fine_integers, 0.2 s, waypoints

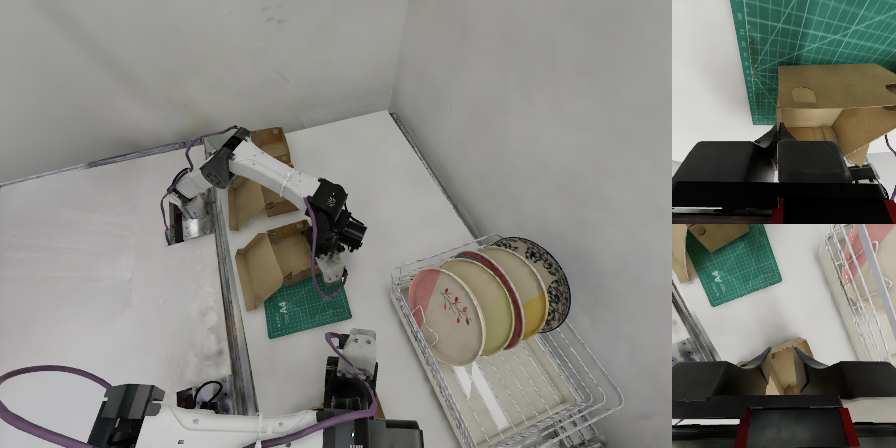R 297 -319 156, 26 62 -74, 91 -41 -1, 35. L 329 46 58, -10 6 -99, -99 -11 9, 2. Camera 253 -375 825, 16 51 -84, 95 -30 0
29709,-31896,15624,-21912,-14170,-8329,3519,32853,4584,5820,23211,-20793,-1793,186

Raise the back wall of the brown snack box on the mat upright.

29709,-31895,15624,-21912,-14170,-8329,3610,34259,2998,6484,22786,-21241,-366,0
